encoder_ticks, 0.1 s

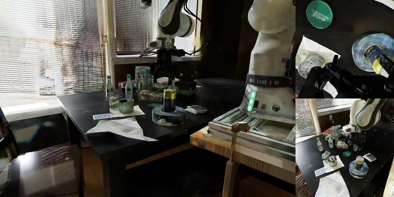R joints -2 3 14 -152 11 155 -92, 416 97 153, 0 9 -100, -100 -9 0, 88. Camera -184 778 309, 70 -67 -24, -70 -72 0
2026,2085,2204,321,2169,3815,1007,88

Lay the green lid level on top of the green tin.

2035,2195,2163,407,2077,3833,1101,88
